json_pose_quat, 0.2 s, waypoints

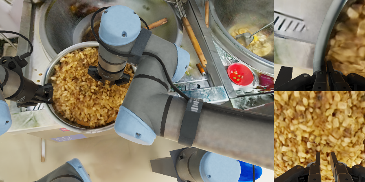R 346 4 221, 11 13 -99, -32 -93 -15, 19. L 339 223 163, 7 -23 -97, 25 -94 24, 4. Camera 79 5 755, 38 -17 -91, -20 -97 10
{"right": {"position": [0.346, 0.004, 0.221], "rotation": [0.071, -0.983, 0.166, -0.044], "gripper": 0.019}, "left": {"position": [0.339, 0.223, 0.163], "rotation": [0.119, 0.985, 0.128, 0.019], "gripper": 0.004}}

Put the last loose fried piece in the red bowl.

{"right": {"position": [0.346, 0.002, 0.221], "rotation": [0.072, -0.979, 0.184, -0.044], "gripper": 0.018}, "left": {"gripper": 0.000}}
